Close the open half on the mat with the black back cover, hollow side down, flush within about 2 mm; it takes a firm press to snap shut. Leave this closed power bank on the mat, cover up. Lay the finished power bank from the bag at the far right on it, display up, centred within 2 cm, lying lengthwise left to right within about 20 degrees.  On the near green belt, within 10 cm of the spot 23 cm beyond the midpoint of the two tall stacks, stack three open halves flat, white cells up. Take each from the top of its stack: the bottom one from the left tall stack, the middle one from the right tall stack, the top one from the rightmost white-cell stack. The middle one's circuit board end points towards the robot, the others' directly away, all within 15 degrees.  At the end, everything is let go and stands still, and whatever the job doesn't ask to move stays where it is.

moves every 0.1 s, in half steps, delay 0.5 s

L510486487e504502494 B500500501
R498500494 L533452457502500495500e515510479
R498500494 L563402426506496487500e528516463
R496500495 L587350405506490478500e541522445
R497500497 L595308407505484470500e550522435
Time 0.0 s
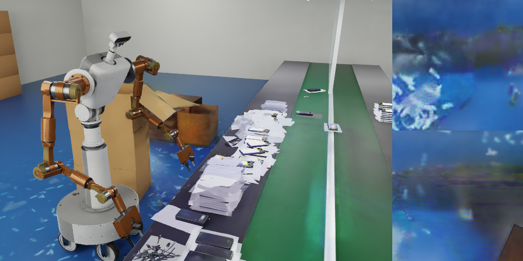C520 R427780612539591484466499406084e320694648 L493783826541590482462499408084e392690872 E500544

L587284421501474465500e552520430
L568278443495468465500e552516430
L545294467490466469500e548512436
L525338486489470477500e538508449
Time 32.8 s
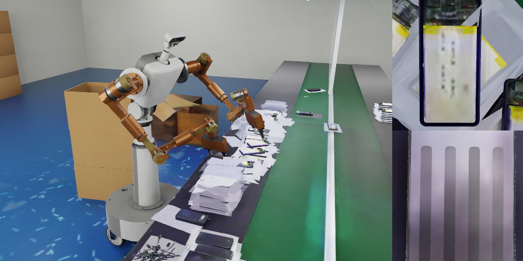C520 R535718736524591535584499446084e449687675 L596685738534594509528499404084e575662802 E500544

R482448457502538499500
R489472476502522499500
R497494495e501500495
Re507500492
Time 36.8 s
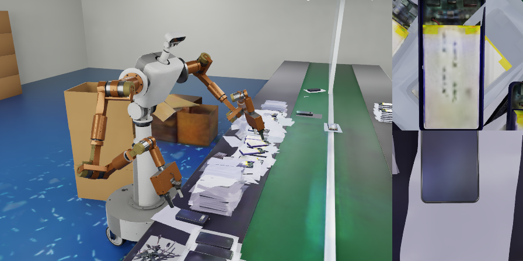C520 R480704581538591482459500409084e387686618 L597689739534594509528499404084e575664804 E500544

L500518500
L500526500
L499530503
L499530503
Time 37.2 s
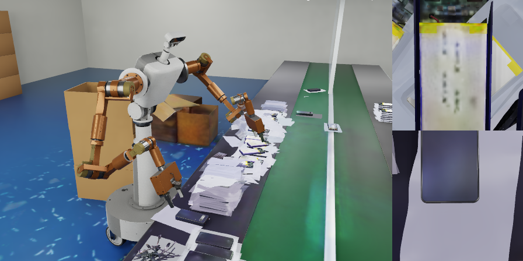C520 R480704581538591482459500409084e387686618 L597693740534593509528499404084e574665806 E500544

L500518500500502500462
L500506500500502500462
L500502500500500500481
L500500500500500500484
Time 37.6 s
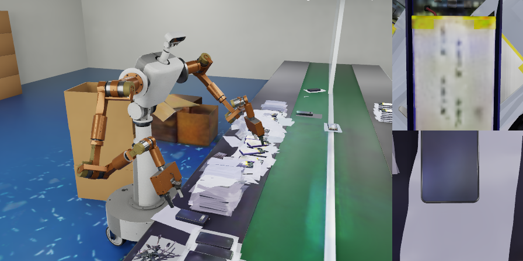C520 R480704581538591482459500409084e387686618 L597698740534594509528499404084e573667808 E500544

L500500500500500500484
L501502502500500500484
L500492500
L500480500
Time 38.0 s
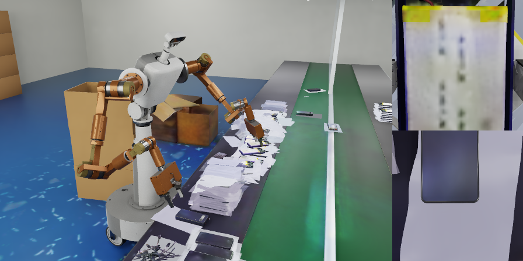C520 R480704581538591482459500409084e387686618 L597700740534593509527499404063e573668809 E500544

L502466499
L507456496
L532438479500516500490
L552422463500532500490
L563412457499536498490
L564414459497538499490
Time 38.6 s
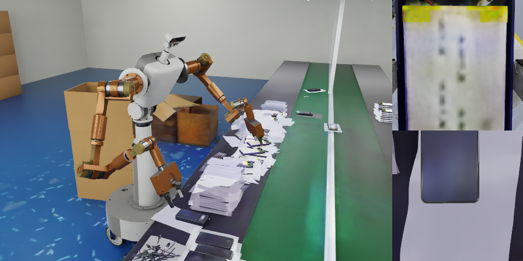C520 R480704581538591482459500409084e387686618 L597697740534593510527500404063e575666808 E500544

L564414459498538501490
L564412459500536500490
L536446475499520498490
L509482492
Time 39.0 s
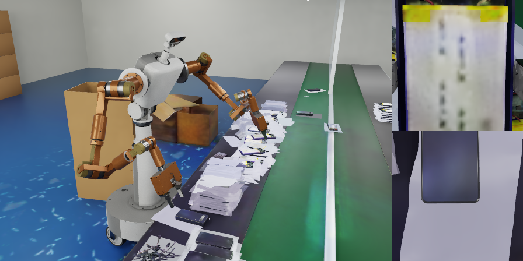C520 R480704581538591483459500409084e387686618 L606682734535593503507500400063e582656804 E500544

hold
hold
hold
hold
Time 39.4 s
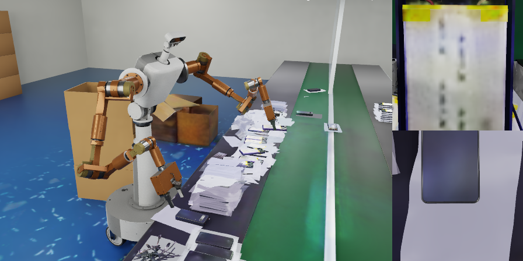C520 R480704581538591483459500409084e387686618 L618666726536593493484499401063e589645802 E500544

L506508494e497504499
L522532474497502502490e489514493
L540562454493506504490e477526488
L552592447495508503490e467536482
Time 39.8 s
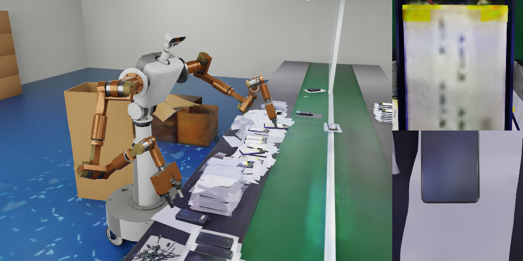C520 R480704581538591483459500409084e387686618 L617667727535593494484500401063e590644802 E500544

L561616449497510502490e459542477
L559634459500512500490e455544478
L553642476503512498490e454542480
L540634489506514499490e458536483
L526610497506512499490e466528485
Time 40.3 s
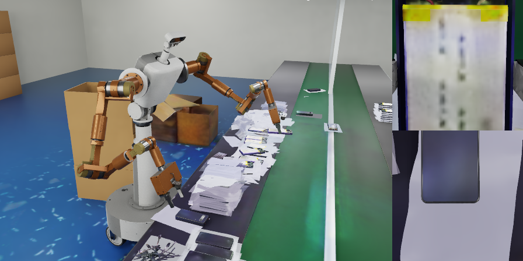C520 R480704581538591483459500409084e387686618 L625678718534593489481496402063e586648799 E500544

L512570500503508498490e477518492
L502526499e492508498
L500506500
hold
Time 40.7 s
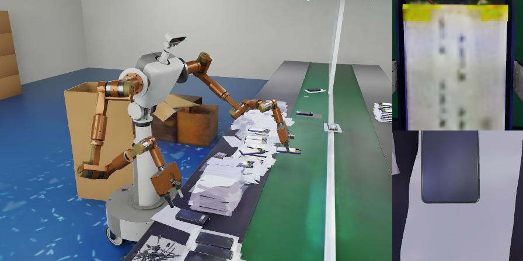C520 R480704581538591483459500409084e387686618 L637707713533593488471498404063e578656796 E500544

hold
hold
L500512500
L500524500
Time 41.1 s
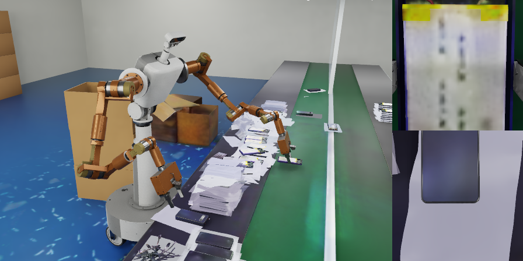C520 R480704581538591483459500409084e387686618 L639715713534593488468500405063e574659795 E500544

L498520501
L498520501
L500526500
L500520500
L500512500
L500512500
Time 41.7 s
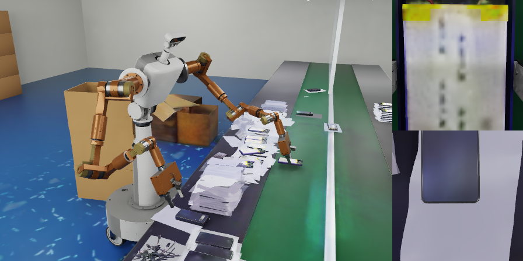C520 R480704581538591483459500409084e387686618 L639718713534593488468499405063e574660795 E500544

L500510500
L500508500
L500506500500500500522
L498502501500500500522
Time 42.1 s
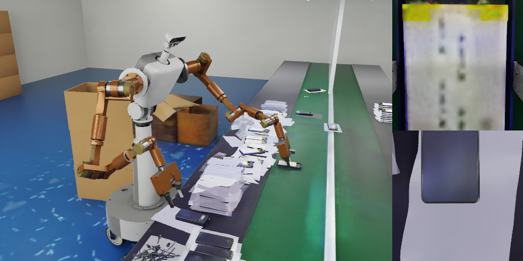C520 R480704581538591483459500409084e387686618 L639722713534593488468500405063e573661795 E500544

L498500501501500502510
hold
hold
hold
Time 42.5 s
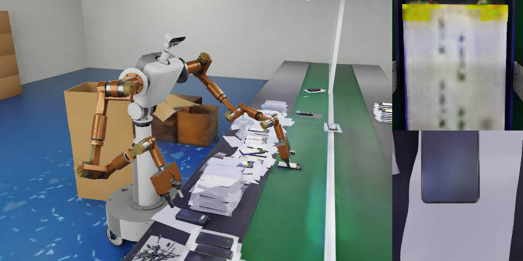C520 R480704581538591483459500409084e387686618 L639724713534593488468499405074e572661794 E500544

L500492500
L500482500
L496466500
L494456501
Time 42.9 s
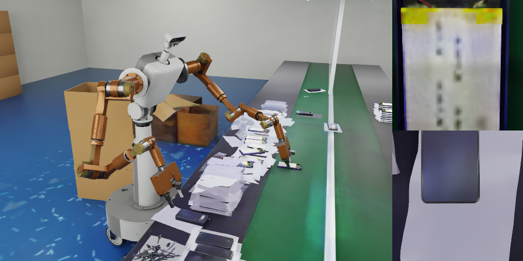C520 R480704581538591483459500409084e387686618 L639723712534593488468499405084e572661794 E500544

L468442500500488512500
L443432501501478525500
L437424499500476528500
L435424498500474528500
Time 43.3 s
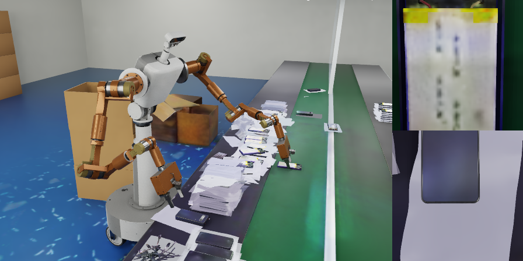C520 R480704581538591483459500409084e387686618 L638720712533594488467500405084e573660794 E500544

L434426497501474530500
L434424497501476530500
L435424498500476528500
L435424498500476528500
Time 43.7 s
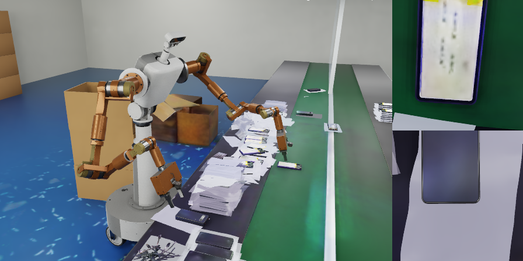C520 R480704581538591483459500409084e387686618 L629706713521597493481497402084e574656791 E500544

L461456497500488516500
L491486496
hold
hold
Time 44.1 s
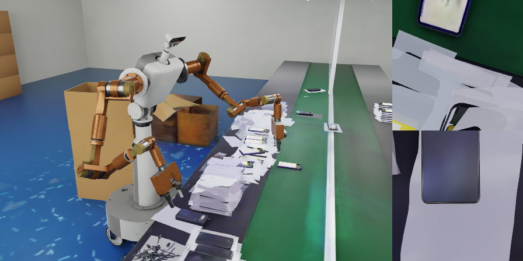C520 R480704581538591483459500409084e387686618 L615691714501600495501495400084e575651784 E500544

hold
L466502497500494507500e484512493
L398500494500480523500e449536479
L351500498502470536500e421554471
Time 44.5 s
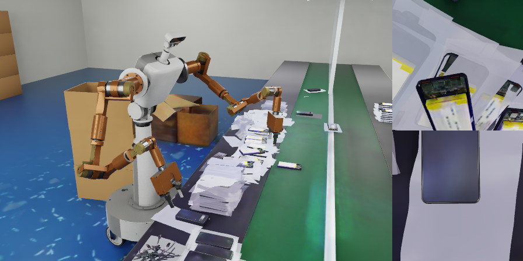C520 R480704581538591483459500409084e387686618 L610685713495600495507495400084e573649781 E500544

L377502504504476530500e431544477
L445502504501490513500e467522491
L488500500
hold
hold
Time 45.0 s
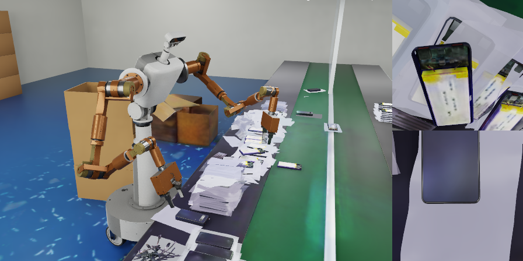C520 R480704581538591483459500409084e387686618 L592684712481598494521498402084e568653779 E500544

hold
L495512499
L492524498
L489528497
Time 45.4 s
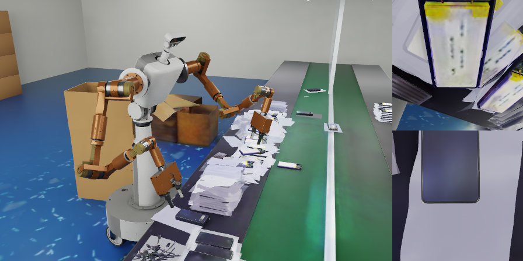C520 R480704581538591483459500409084e387686618 L585685713475597493525500403084e561658777 E500544

L492522498
L490522499500502500500e508508514
L490526499e510508517
L490528499
L492522498
L495522499
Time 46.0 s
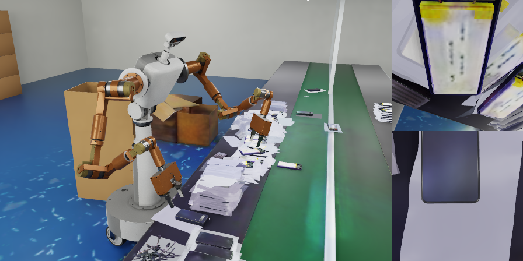C520 R480704581538591483459500409084e387686618 L584689712475597492526499403084e560660778 E500544

L498526501
L501530502e512506516
L500530500e513504518
L501518502
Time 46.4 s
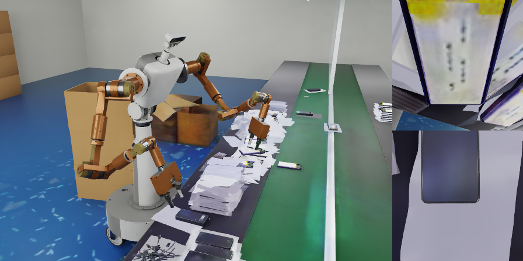C520 R480704581538591483459500409084e387686618 L582694712475597493525499403084e560662781 E500544

L500506500501502502462
L500500500501502502462
L501500502500500500481
L500500500500500500484
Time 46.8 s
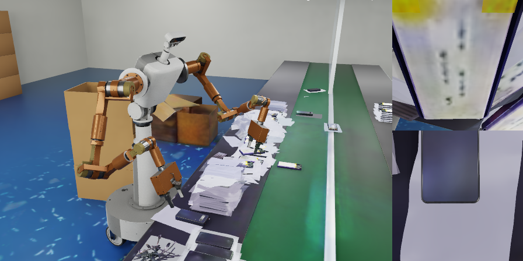C520 R480704581538591483459500409084e387686618 L581699711475597492525499403084e560663782 E500544

L498502501500500500484
L500500500500500500484
L500490500
L500480500
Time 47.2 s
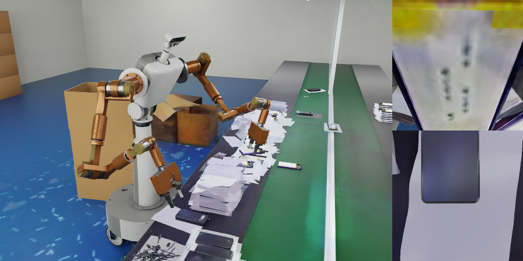C520 R480704581538591483459500409084e387686618 L581701712474596493524500403063e561663783 E500544

L504466500
L509456499
L538436499502506487490e539460491
L567420500504512475490e552442491
L582410501503512468490
L579410501502514471490
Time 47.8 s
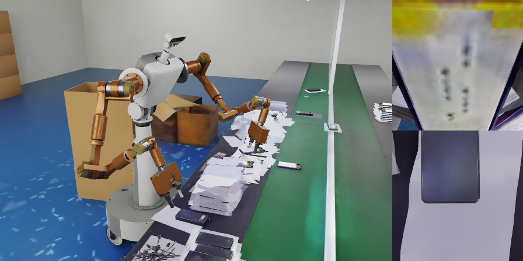C520 R480704581538591483459500409084e387686618 L581697712474597494524500403063e563661782 E500544

L579412501504514470490
L579412501504512470490
L579410501504512470490
L581410500504514470490
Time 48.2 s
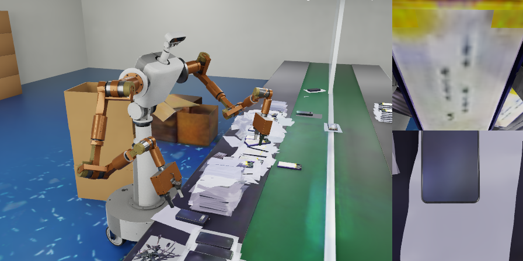C520 R480704581538591483459500409084e387686618 L592682712488599497518499402063e570651780 E500544

L547446501509556483490
L513484499514594496490
L501500502519604501490
L502500503518606499490
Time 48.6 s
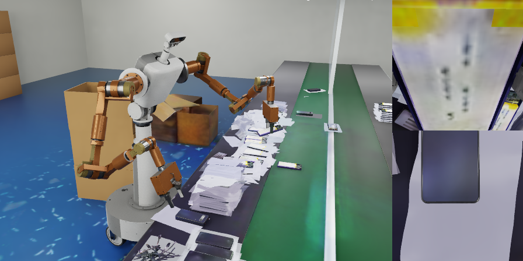C520 R480704581538591483459500409084e387686618 L609664712509600500507499400063e578639778 E500544

L503498501518606499490
L503500501519604501490
L501500502519604501490
L501498502519606501490
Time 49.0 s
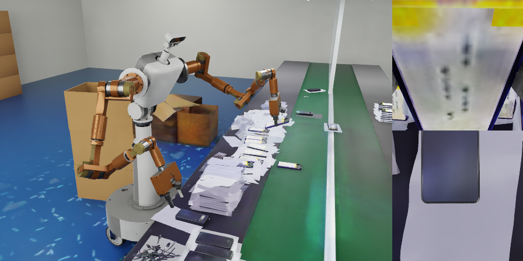C520 R480704581538591483459500409084e387686618 L614658712516599501450509414063e584631780 E500544

L503498501519606501490
L503498501516604500490
L501500502516604500490
L501500502519606501490
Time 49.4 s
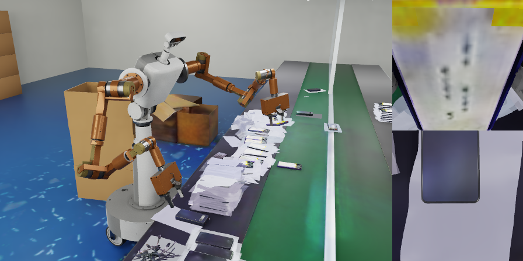C520 R480704581538591483459500409084e387686618 L614657712517599500404516479063e588627784 E500544

L502500499519606501490
L502498499518604499490
L501498502511558498490
L501498502502512499490
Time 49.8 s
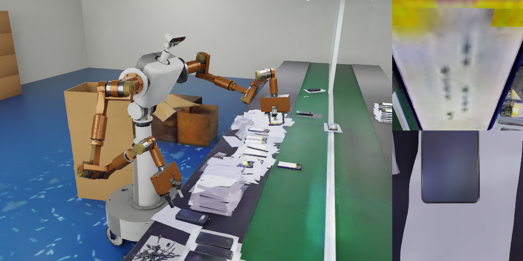C520 R480704581538591483459500409084e387686618 L614657712516599500420513558063e592622787 E500544

hold
hold
hold
hold
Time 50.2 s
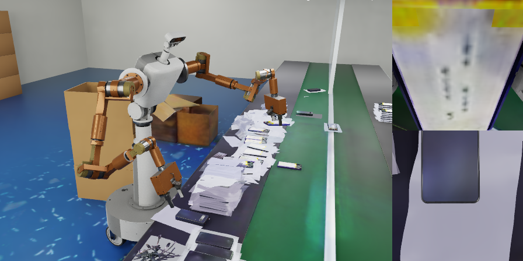C520 R480704581538591483459500409084e387686618 L615657712517599500473504596063e594619788 E500544

L503510498500502500490e500504500
L512534493500510500490e498512504
L524564486501518502490e497524506
L536594486501524502490e494534510
L544612488499530498490e496542516
L550626494500536496490e493548520
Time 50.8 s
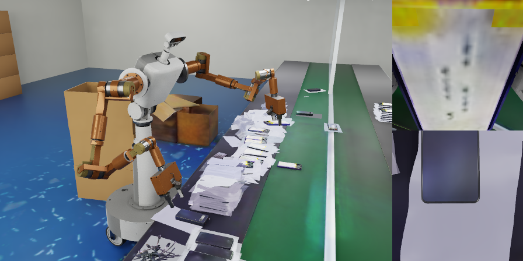C520 R480704581538591483459500409084e387686618 L615657712517598500474505596063e594620789 E500544

L555632503503536494490e490548519
L554628510503536494490e489546518
L550618515504534491490e490542519
L543600519504530491490e491536517
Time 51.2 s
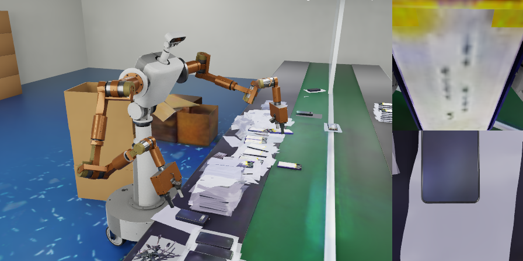C520 R480704581538591483459500409084e387686618 L622675708517598496492506600063e593625791 E500544

L533576518503524494490e492528514
L519548512502514496490e495518507
L507518505e498506504
hold
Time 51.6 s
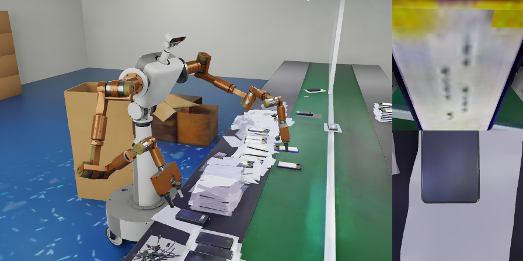C520 R480704581538591483459500409084e387686618 L633702710521597493519503598063e591634794 E500544

hold
hold
hold
L500512500
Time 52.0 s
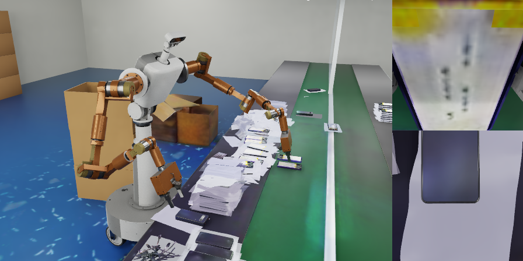C520 R480704581538591483459500409084e387686618 L638712713524597492531500595063e590639797 E500544

L500524500
L499520503
L498522501
L500526500
L500520500
L498514501
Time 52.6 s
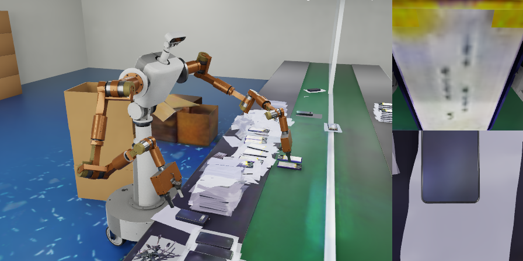C520 R480704581538591483459500409084e387686618 L639714712524597491531501595063e590639797 E500544

L498512501
L500510500
L500508500
L500506500500500500516
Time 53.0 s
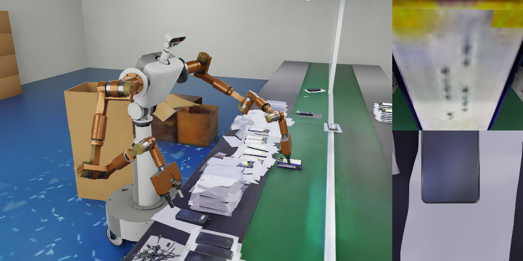C520 R480704581538591483459500409084e387686618 L638719712524597492531500595063e588641796 E500544

L500504500500500500516
L500500500500500500507
hold
hold
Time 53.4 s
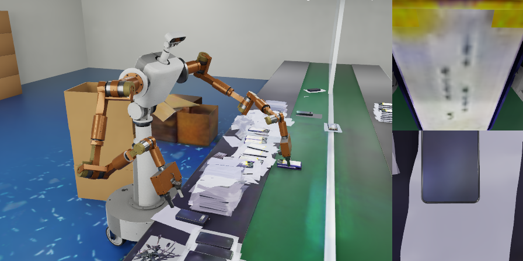C520 R480704581538591483459500409084e387686618 L638720712524597492531501595063e588642796 E500544

hold
L500490500
L498480501
L497466499
